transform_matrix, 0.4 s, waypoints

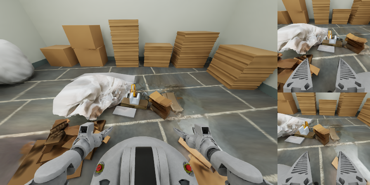R 342 -279 418, 78 -2 -63, -1 -100 2, 119. L 346 272 428, 79 0 -61, 0 -100 -1, 119. Base. Camera 45 25 976, 78 0 -63, 0 -100 0
right matrix: 0.628 -0.012 0.778 0.342 0.011 -1.000 -0.025 -0.279 0.778 0.024 -0.628 0.418; gripper: 0.119
left matrix: 0.614 -0.005 0.790 0.346 -0.008 -1.000 0.001 0.272 0.790 -0.007 -0.614 0.428; gripper: 0.119
base: 0.000 0.000 0.000

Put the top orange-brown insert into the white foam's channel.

base: 0.020 0.002 0.000
